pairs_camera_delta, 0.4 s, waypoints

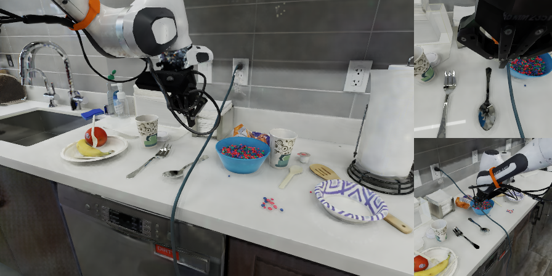R -45 -46 675, 16 80 57, 83 20 -51, 0. Camera 385, 0 -92 -39

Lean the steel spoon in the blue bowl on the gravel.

position x=-20 y=+129 z=+68 rotation rx=-11.5 ry=-1.6 rz=+9.2 grip=+30
